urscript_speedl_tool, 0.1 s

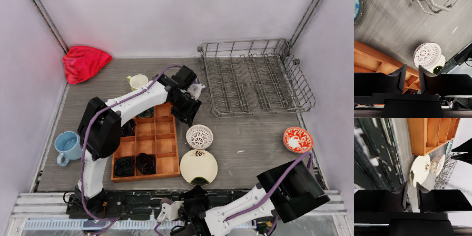R 56 799 151, -25 64 73, 7 -74 67, 23. L 29 758 416, 43 90 6, 69 -28 -67, 33. Camera 855, -1 87 50, 100 2 0

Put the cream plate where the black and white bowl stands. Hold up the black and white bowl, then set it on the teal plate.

speedl(in_tool([-0.016, -0.018, 0.048, -0.02, 0.02, 0.01]), a=5) # right
rq_move(188) # right
speedl(in_tool([-0.014, 0.007, 0.060, 0.03, 0.03, -0.03]), a=5) # left
rq_move(160) # left
